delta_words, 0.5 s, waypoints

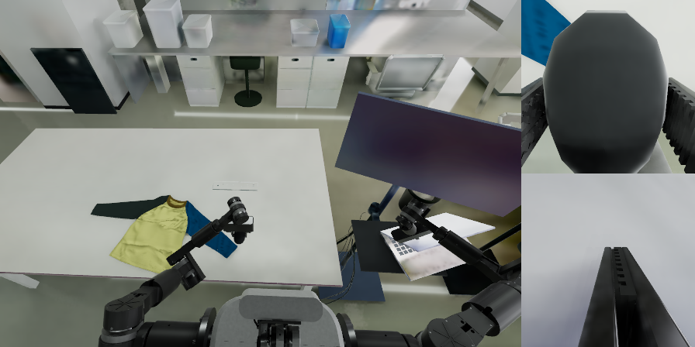R 680 1054 507, 59 79 18, 79 -61 8, 0. L -120 1151 572, 0 100 0, 100 0 -4, 60. Camera 1336, -1 77 64, 100 1 0

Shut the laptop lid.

R right 11 down 26 near 2 tipaway 3 ccw 4 tipleft 14 open 1 L right 3 tipaway 0 close 5
